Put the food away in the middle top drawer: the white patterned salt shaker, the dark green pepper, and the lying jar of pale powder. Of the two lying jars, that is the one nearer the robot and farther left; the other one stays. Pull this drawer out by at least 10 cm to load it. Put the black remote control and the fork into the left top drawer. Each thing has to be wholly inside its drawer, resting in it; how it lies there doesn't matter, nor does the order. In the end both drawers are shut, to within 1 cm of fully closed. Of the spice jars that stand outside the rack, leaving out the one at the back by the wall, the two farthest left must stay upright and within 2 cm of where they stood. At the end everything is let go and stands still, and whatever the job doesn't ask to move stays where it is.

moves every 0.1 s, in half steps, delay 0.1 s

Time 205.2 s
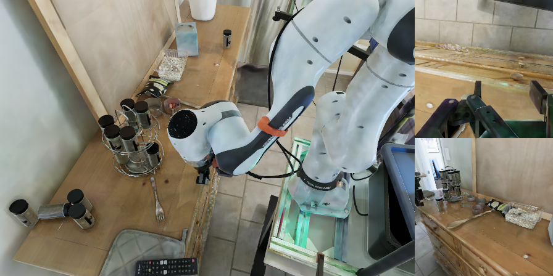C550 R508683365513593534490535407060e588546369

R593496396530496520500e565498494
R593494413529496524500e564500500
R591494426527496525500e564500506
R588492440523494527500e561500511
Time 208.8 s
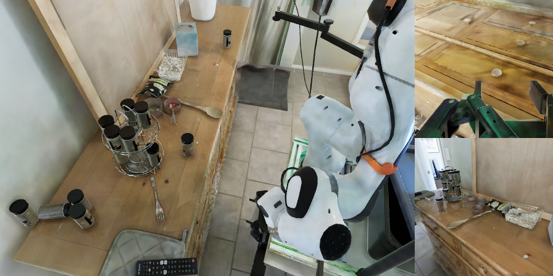C550 R533689343468577555481551416060e600547369

R441588541499494506500
R443590539497494506500
R443590537498494504500
R441592535496494503500
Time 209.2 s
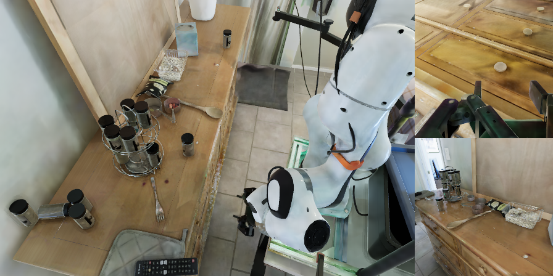C550 R525699351461574555480552417060e586548362

R442592533496494503500
R442594533496494503500
R443596535496494503500
R443596537498494504500
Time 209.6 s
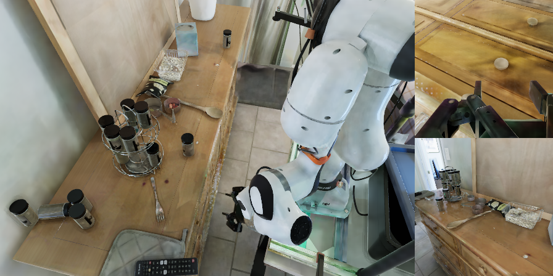C550 R516709357456572554481551416060e569552358

R443596541500494504500
R440594545502494504500
R440594547501494506500
R442596549499494506500
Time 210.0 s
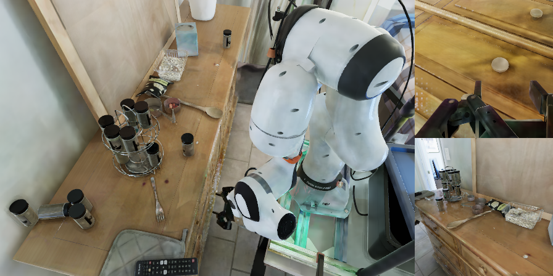C550 R507719363451569553481551416060e554559355

R446594548500496504500
R463574536
R470566533
R472558529498496500500
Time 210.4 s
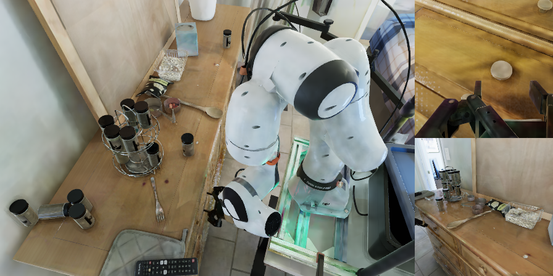C550 R500729369448567553480551416060e542568354

R474554531
R478550532
R486544529
R489540525
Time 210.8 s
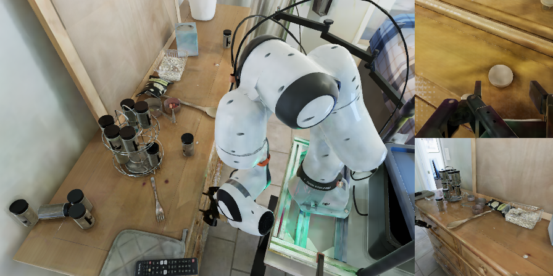C550 R496733371447567552480550416060e538572354

R491536523
R493532521
R495532522
R495532522
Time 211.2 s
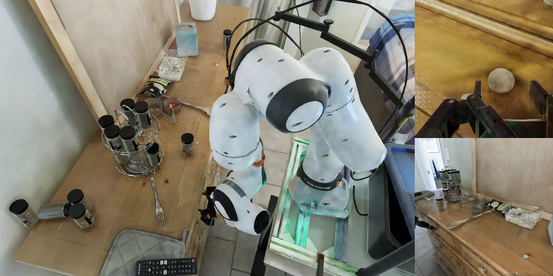C550 R494735373447567552480550416060e535575354

R495532524
R497528522
R502524518
R506522515
